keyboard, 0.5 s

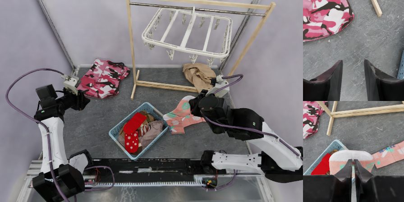R 180 536 377, -15 35 92, 94 33 3, 4. L -316 654 467, 38 43 82, 91 -1 -42, 32. Camera 891, 2 82 57, 100 -2 0

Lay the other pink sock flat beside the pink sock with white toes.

R> d2 f1 s1 e1 x4 L> x1
